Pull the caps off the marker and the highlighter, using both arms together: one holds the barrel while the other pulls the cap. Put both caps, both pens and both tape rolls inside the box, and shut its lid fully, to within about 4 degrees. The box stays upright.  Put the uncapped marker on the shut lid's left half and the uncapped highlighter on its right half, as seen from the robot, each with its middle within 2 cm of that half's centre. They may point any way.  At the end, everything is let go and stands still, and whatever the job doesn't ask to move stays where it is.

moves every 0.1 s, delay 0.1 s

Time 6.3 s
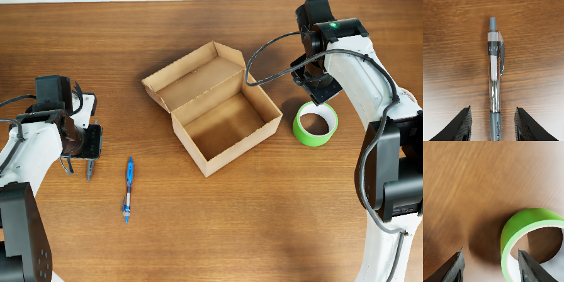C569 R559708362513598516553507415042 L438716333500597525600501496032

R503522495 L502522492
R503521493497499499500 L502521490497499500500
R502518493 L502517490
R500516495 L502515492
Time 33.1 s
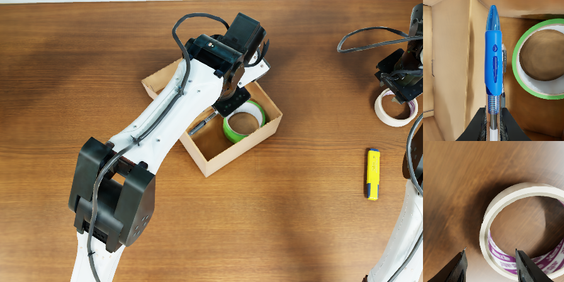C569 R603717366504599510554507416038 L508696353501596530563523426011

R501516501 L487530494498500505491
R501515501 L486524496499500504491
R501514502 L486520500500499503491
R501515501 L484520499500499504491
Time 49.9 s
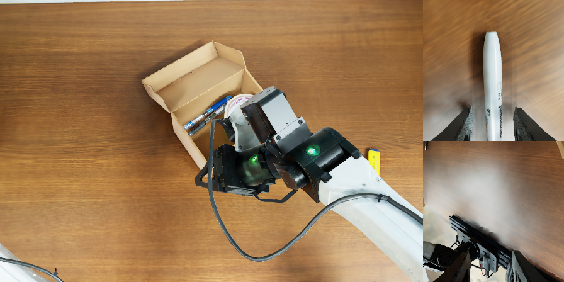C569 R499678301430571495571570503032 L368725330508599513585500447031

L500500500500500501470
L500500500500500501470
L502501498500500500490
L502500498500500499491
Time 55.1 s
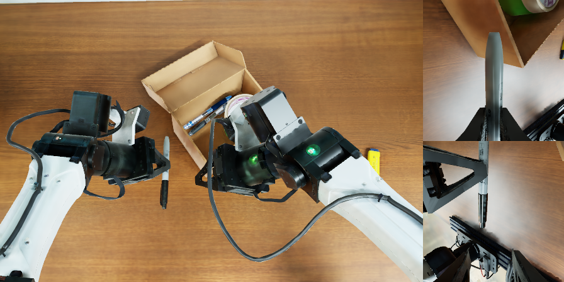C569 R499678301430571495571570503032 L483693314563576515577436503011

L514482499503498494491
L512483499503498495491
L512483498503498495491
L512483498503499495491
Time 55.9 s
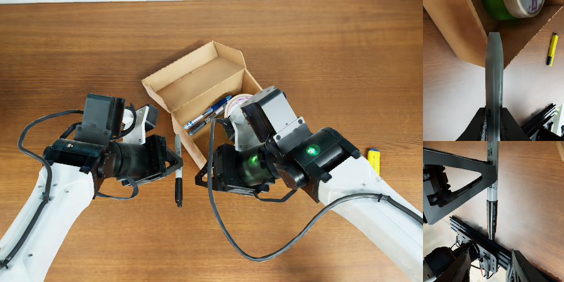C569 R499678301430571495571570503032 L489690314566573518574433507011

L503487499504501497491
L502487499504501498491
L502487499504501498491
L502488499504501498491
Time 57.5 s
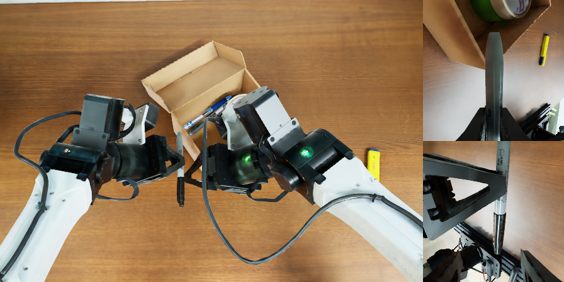C569 R495678302428569496569572506045 L490687314567571521572430504011

R495526493496501496500
R495525493497501496500
R497524493496502496500
R500521494496502496500
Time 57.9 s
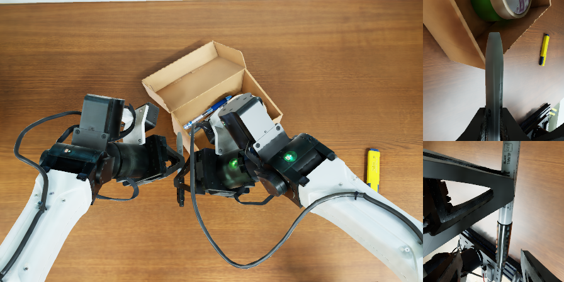C569 R491681301428569495569572507045 L490687314567571521572430504011

R502520495496502496500
R501518497497502497500
R500518497498501497500
R499518497498501497500
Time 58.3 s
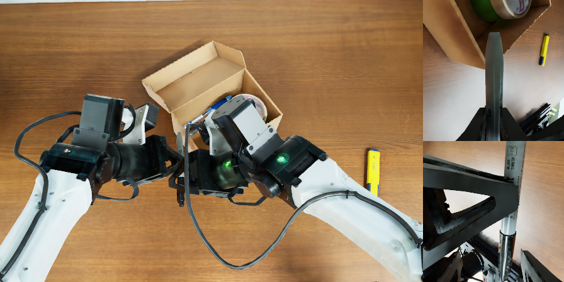C569 R489683301428569496569572506045 L490687314567571521572431504011

R500517498498501497500
R501515498498502497500
R502513498498502497500 L502499499
R503512498499502498500 L502499498
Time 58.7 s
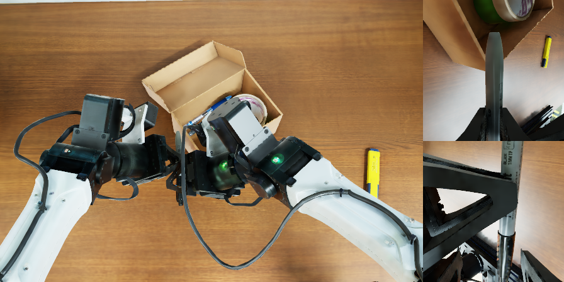C569 R488684301428570495569572505045 L489687315566572522573432504011

R503512498 L502499498
R504512498 L503499498
R504511498499501497500 L503499498
R504509498498501497500 L502499498
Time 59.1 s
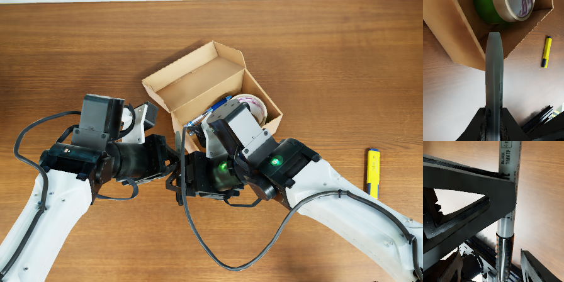C569 R488685301428569496569572505045 L489687315566572522573432505011

R503508498 L501499499
R503506499
R503504499
R502502499
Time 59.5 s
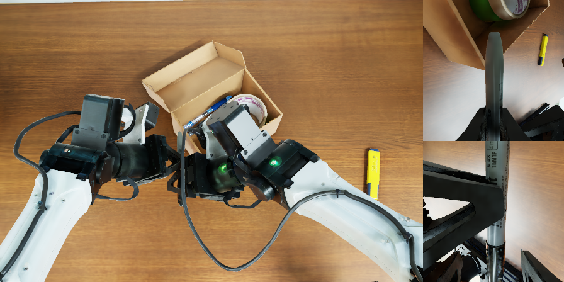C569 R488687301429571496570571504045 L490686314568570521571430504010

hold
hold
hold
hold
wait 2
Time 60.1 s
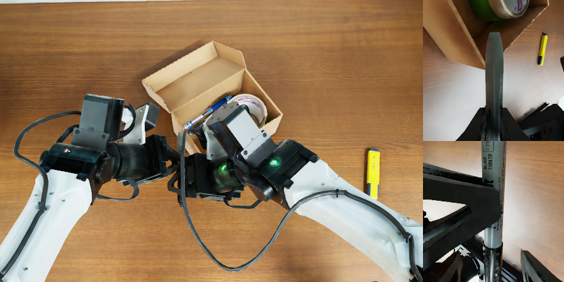C569 R488687301430571496571570504045 L490686314568570520571430504010

hold
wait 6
R499499500500500501460
R499499500500500501460
R499499500500500501475
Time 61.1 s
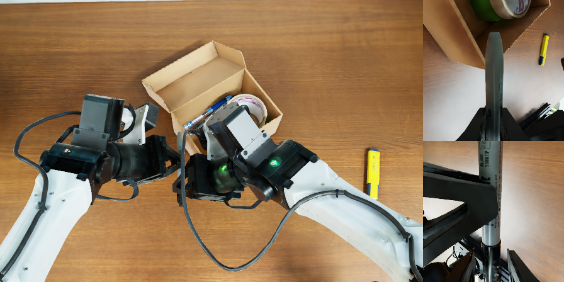C569 R489688301430571495571570503019 L490687314568571521572430504011

R499499500501500501488
R499499500501499501488
R500499500501500500488
R501501492500499500490 L499497509
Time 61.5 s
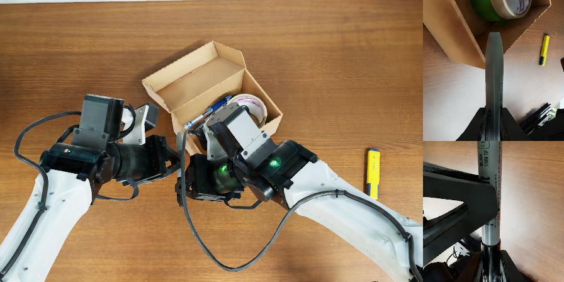C569 R488688301430571495571570503013 L490687314567571521572431504011

R501503485 L499494516502499500491
R502504481499499499490 L499492522503499499491
R502501477 L498489525504499499491
R501500473498497499490 L497487528505498499491
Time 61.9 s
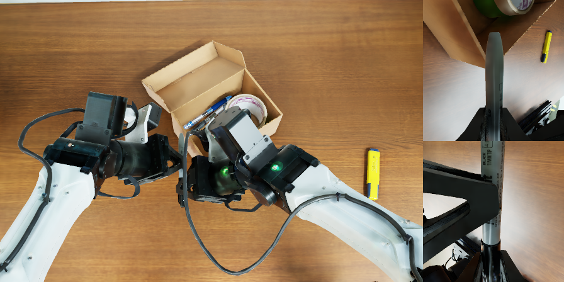C569 R489689301430571498571570502013 L490688314568572516572431505011

R499500470498495500490 L495487529506497500491
R498499468497494500490 L493488530506495500491
R499495483499497501490 L495493519503496499491
R499487492 L496502513500498500491
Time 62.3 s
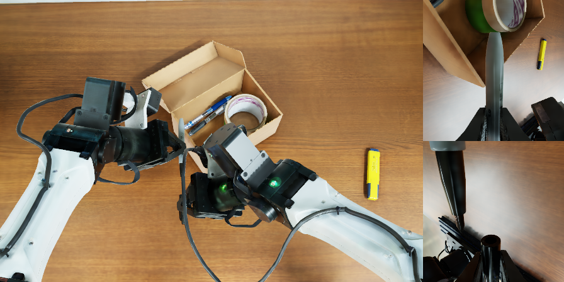C569 R489692294432573494573569503013 L490685320568571520572431502011

R499485493502500503490 L497505512499498500491
R498485492502501503490 L498505512
R499487494502501503490 L497503509
R498489497502501502490 L497500509
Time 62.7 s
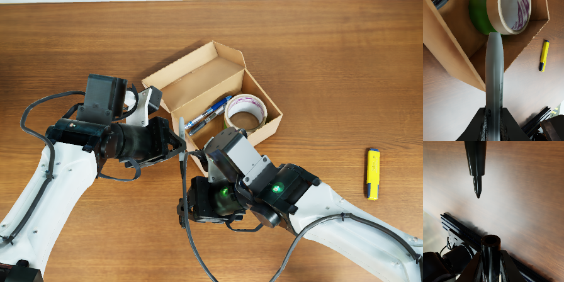C569 R489690292431572494572569503013 L490687322567572519572431504011

R499490500503501502490 L497499508
R498490500503500502490 L497499508
R498490500503500502490 L497499508
R498490501503500502490 L497499508
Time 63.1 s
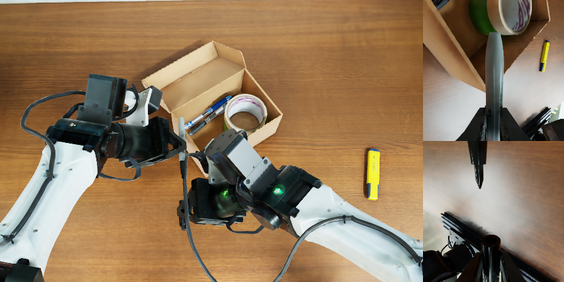C569 R490690291431572493572569502013 L490687322567572519572431504011

R498491501503500502490 L498499506
R499494502 L499499504
R499496502 L500499502
R499497502
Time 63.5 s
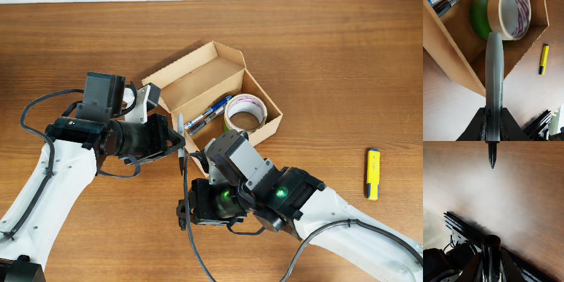C569 R489688290430571494571570503013 L490687324567571520572431503011

R499498501
R499498501
R499498501
hold
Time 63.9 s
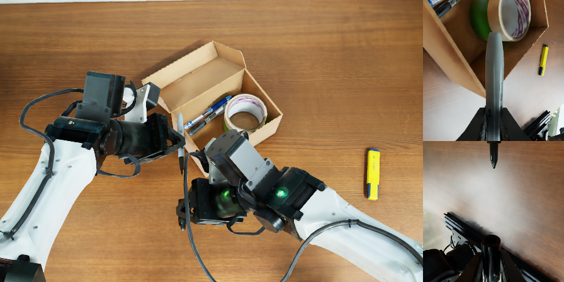C569 R489688291430571495571570504013 L490687324567571521572431504011

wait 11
L485497502500500504491
L470494505501499508491
L473495505502500507491
R501495512503497498490 L473505498502501512491
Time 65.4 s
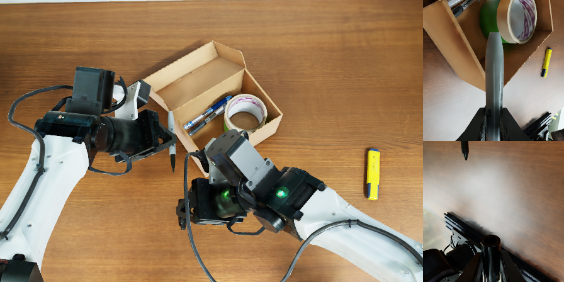C569 R489688291430571495571570504013 L486686324565573521573432507010

R503492524507495497490 L470515489499500517491
R502496523507494497490 L473514489499500515491
R509508528507491492490 L479520484498499517491
R513515530507488488490 L485527475496498518491
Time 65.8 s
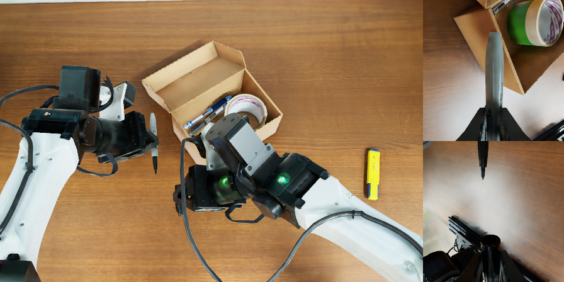C569 R489682296430571497571570511013 L476688324554581522582443509010

R511513531508488490490 L488528472495498516491
R512512535511485490490 L489528472495496518491
R515513538512483487490 L487528475496494520491
R512514531510486490490 L489521479497495516491
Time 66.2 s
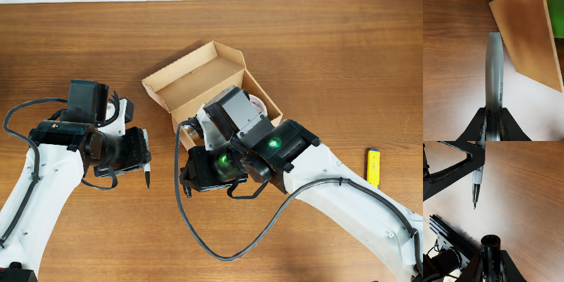C569 R491683305438578495575561524013 L472696318540590519590458513010

R513514534511485489490 L486522480497493518491
R517515535511484487490 L485525478497492520491
R514514532509487490490 L488521480497494516491
R516516534510486488490 L485523479497492518491
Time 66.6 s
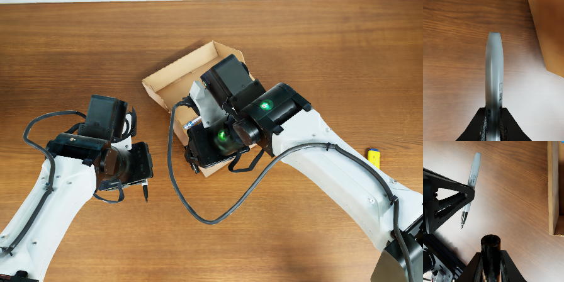C569 R494683316446584497576550541013 L470703313523596517594473519010

R518516536510484486490 L483525479497491520491
R515516531508487489490 L486521480497493517491
R517518533509486488490 L485526483498493516491
R519519535509485485490 L485533483498494515491
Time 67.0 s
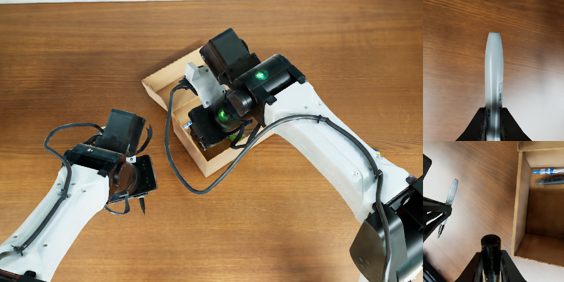C569 R496683325454589500574538556013 L467709310508598517596488526010

R515518530507488488490 L488531481496495513491
R515531528506489488490 L489530482495497510491
R514542525505489488490 L492528488498498507491
R513542521503491489490 L493525487497499506491
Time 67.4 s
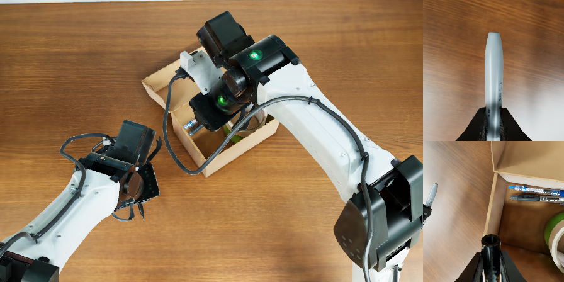C569 R498685334462592504569525568013 L465716308498599517595496530010

R511548511500494491490 L494522486496499505491
R509550501497496493490 L496517491498500504491
R509557492494497493490 L496517492498500503491
R511558487491498492490 L495515490497500503491
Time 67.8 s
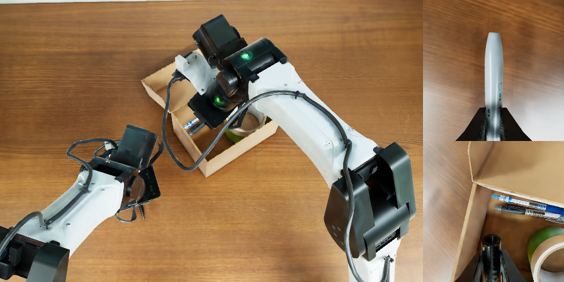C569 R498693339465593508565518573013 L465721309497598518595497532010

R509556487492499493490 L495512488497500503491
R507550488493499495490 L495509488497500503491
R506547487493499495490 L496508487497501503491
R506545486492499494490 L496508487497501503491
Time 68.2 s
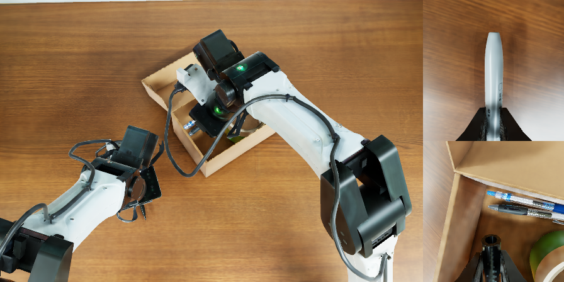C569 R498703339467594507566518573013 L465723310497598518595497532010

R505542486492499494490 L495508487497500503491
R505537486493499495490 L495508488497500503491
R506535488494499495490 L496506491497500503491
R507535489494499495490 L498503495
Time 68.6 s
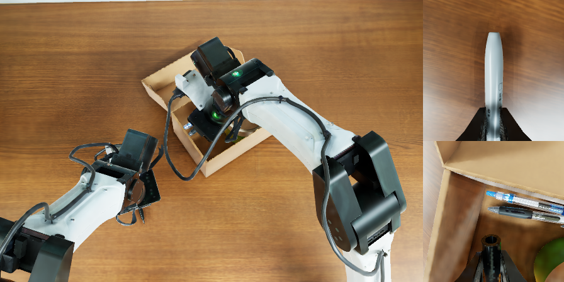C569 R498707339467594506565518574013 L464724308495599516595499532010

R507535490494500495490 L499502496
R507537490494500495490 L500501496
R507536489493500495490 L500501497
R508533488493500495490 L500501498
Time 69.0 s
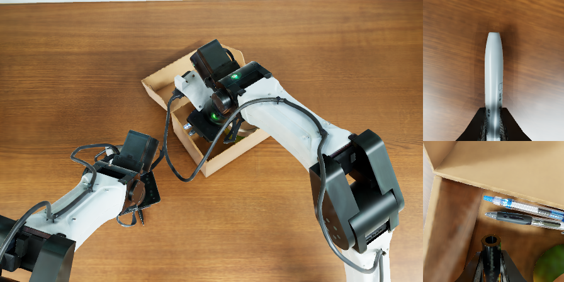C569 R497709340466594508565517574013 L464724307494599516595500532010

R508531487493500495490
R508529487493500495490
R508528487493500495490
R508528487493500495490
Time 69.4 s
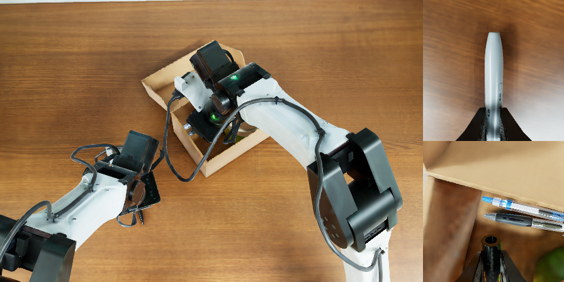C569 R497710340466594507565517574013 L464724307494599516595501532010

R508528487493500495490
R507523489494500496490
R504513493497500498490
R502504497
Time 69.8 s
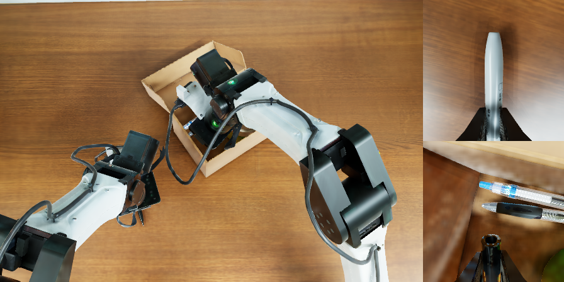C569 R499717337470595502566519573013 L464725307494599515595501532010

hold
hold
R499498501
R499498501
R499498501
R500498501
R500498501
R500498501
R500498501
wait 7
R499496501500500500514 L500498501501500500539
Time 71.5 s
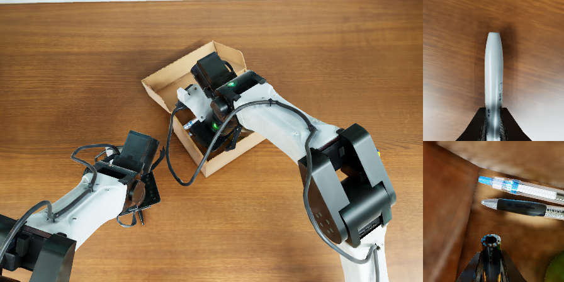C569 R499718336470596502566519573013 L464725307494599515595501532010

R499494502500500500509 L501497501501500500539
R500479505501500501506 L501491503501500500526
R502465509502501501500 L502485506502500499500
R500464512504501502500 L503483511504500499500
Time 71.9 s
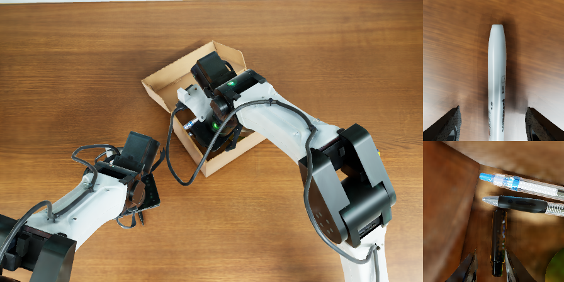C569 R500717335472596500566520573022 L463725305493599513595503531048

R502447513505500503500 L507468516507500497500
R508430512505500503500 L508455516508501496500
R519433510505504502500 L517452516508502492500
R529443508506507502500 L525456515508504489500
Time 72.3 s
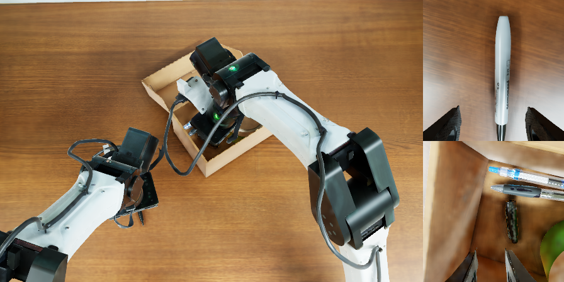C569 R501705335473596498567520572022 L463718304493599511595504531048

R537460501503509500500 L530463510506505486500
R542479497501511498500 L530468507505505485500
R547493491499513497500 L531469508505505484500
R550501489499515496500 L531469507505505484500
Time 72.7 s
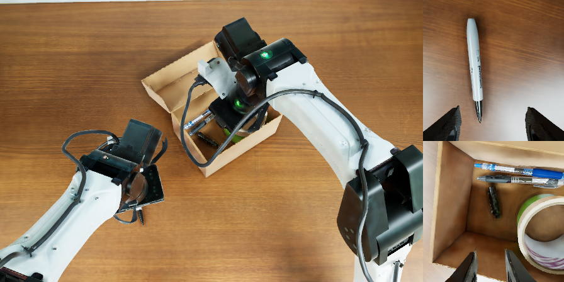C569 R511694336472596504572518567022 L469710305502599513596495527048

R539500493500512497500 L526473507505504486500
R538497496501513497500 L527473506504504486500
R541497495502514497500 L528471505504505486500
R547498494502516497500 L531469505504505484500
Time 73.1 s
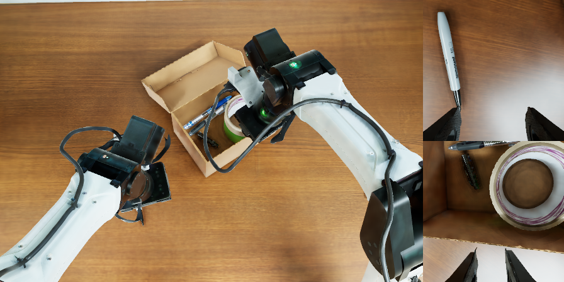C569 R523696332477597504581517557022 L475706305512598513596485523048

R538497497502512498500 L526471506505504486500
R537498496502512498500 L526471505504504486500
R539501494501513497500 L527470504504504485500
R546502492501515496500 L530467504504505484500
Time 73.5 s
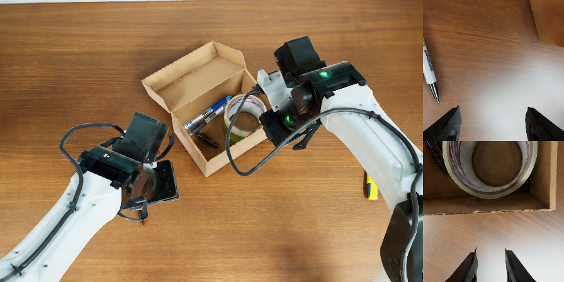C569 R535697330480598508588515546022 L481702304522597512595476520048

R536499496502512497500 L525470504504504486500
R537500495502512497500 L526470504504504486500
R539503494501513497500 L527469503504504485500
R546505491501515497500 L530466502504505484500
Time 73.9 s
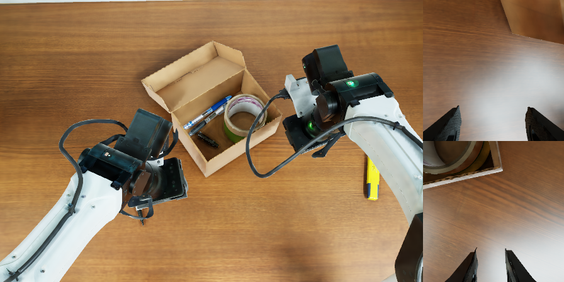C569 R546698328484598510593512534022 L487698304531594511593467516048

R536503494501512497500 L525469503504504486500
R536504493501512497500 L526468502504504485500
R538506493501513497500 L527467502503505484500
R545508490501515496500 L531464502504505483500
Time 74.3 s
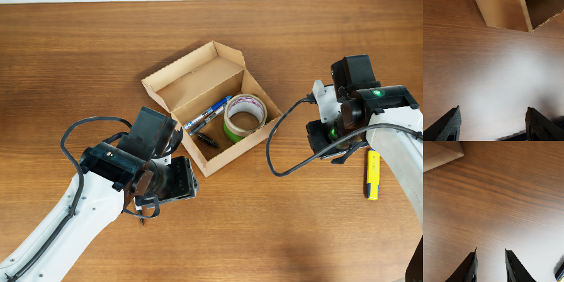C569 R558700326488598512597509522022 L492694303540591509590459513048

R535505493501511497500 L526466503504504485500
R535505492501511497500 L526467502504504485500
R538507492501512497500 L527465503504505484500
R544508490500514496500 L530463503505505483500
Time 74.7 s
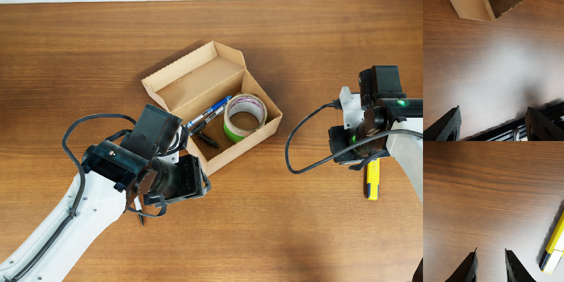C569 R569703324492599514599507509022 L498690302549587506586451511048

R534506492500510496500 L526466503505504485500
R530504493501509496500 L523468502504504486500
R527504493501508497500 L521469503504504487500
R528504492500508497500 L521468503504504487500
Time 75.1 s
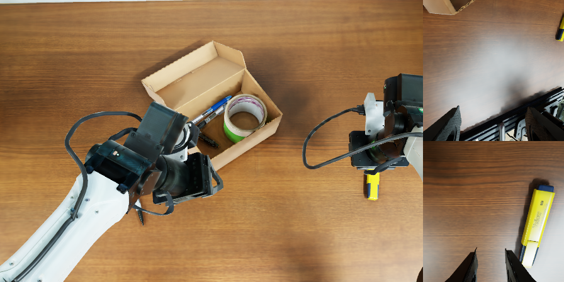C569 R578706322496599514600505498022 L503686302556583505582444508048

R524503493500506497500 L519470503504504488500
R520502495501505497500 L517473503504503489500
R514501495500503498500 L514476504504502490500
R513500496500503498500 L513478503504502491500
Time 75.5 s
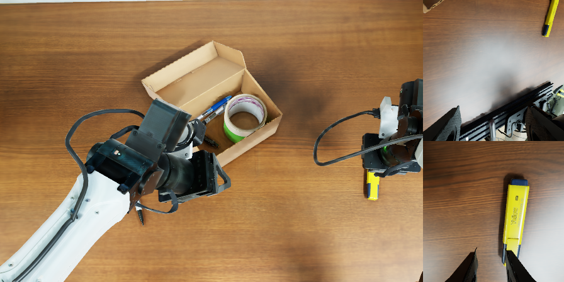C569 R585708321499599515599503489022 L507683302561579504579439506048

R513500497501503498500 L513479503503502491500
R514500498501503498500 L513480502503502491500
R514500498501503498500 L512480501503502491500
R514500497501503498500 L512481501502503491500
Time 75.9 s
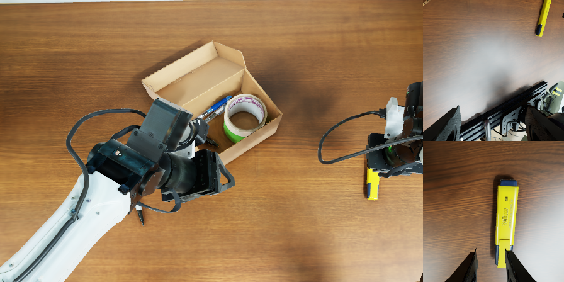C569 R588708321500599516599502486022 L508682302564577504577436506048

R512500497 L510483500502502492500
R509500497 L509483501502502493500
R507500497 L508484501502502494500
R506500497 L507485501503502494500
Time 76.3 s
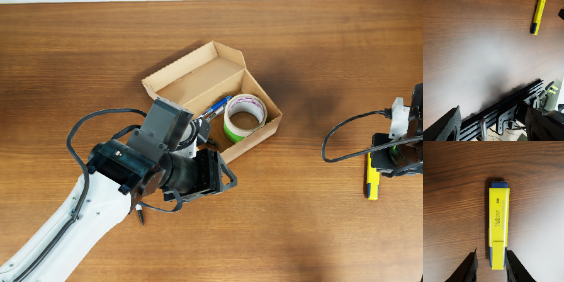C569 R590708321501599517599502484022 L509681302566575503575434506048

R506500497 L507485502503502494500
R506500497 L507485502503502494500
R504500497 L506486502502501495500
R503500498 L504488502502501496500
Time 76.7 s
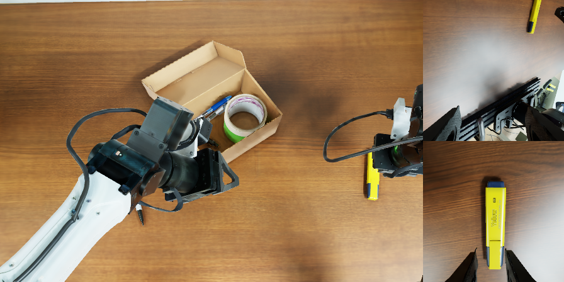C569 R591708321501599516599501484022 L510680301567574502574433505048

L503490502502500497500
L501494501
L500496501
L500498501
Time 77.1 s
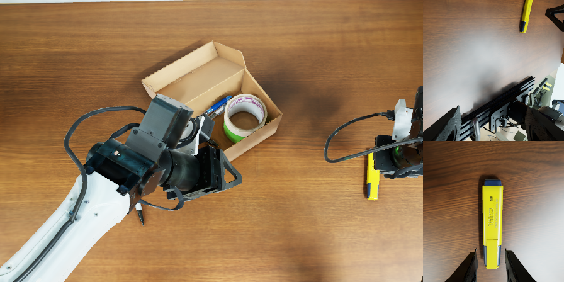C569 R591708321502599516599501484022 L511678302570572503572430504048

hold
hold
hold
R499511499499500500521
R498523498498500500521
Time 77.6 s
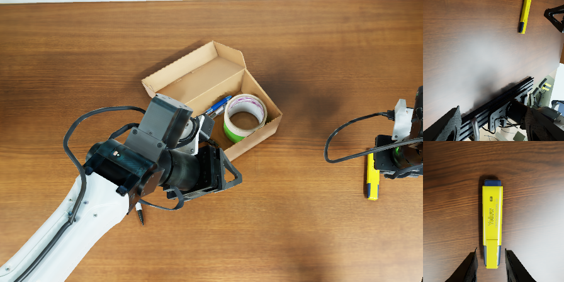C569 R592708321502599517599501484026 L511677302570571503571430504048

R498531498497500501512
R498534498496500501500
R497530497495500501500
R497526496495500501500
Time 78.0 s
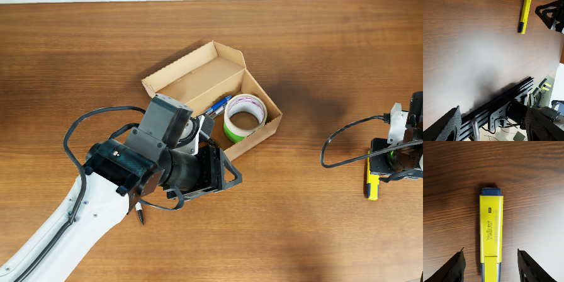C569 R592714322503598519599500484041 L511677302570571503571430504048

R497524497496500501500
R497524497495499502500
R496522496495499502500
R497518497496499501500
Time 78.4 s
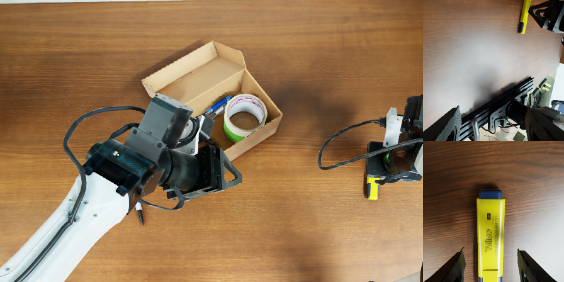C569 R592720322503598518599500484041 L511677302570571503571430504048

R497516499497500501500
R498516500497500501500
R498517500496500501500
R498517500496500501500
